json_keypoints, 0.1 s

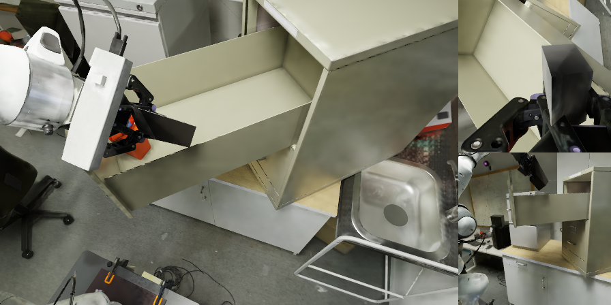R 400 -199 724, 54 -31 -78, -81 7 -59, 36. Camera 168 -448 1099, 51 22 -83, 39 -92 -1
{"arm": {"points": [334.6, -161.1, 817.7, 422.4, -200.6, 740.8, 377.2, -196.9, 707.8]}}

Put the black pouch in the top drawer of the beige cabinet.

{"arm": {"points": [374.0, -135.7, 810.9, 447.6, -171.2, 722.4, 431.1, -169.7, 710.5]}}
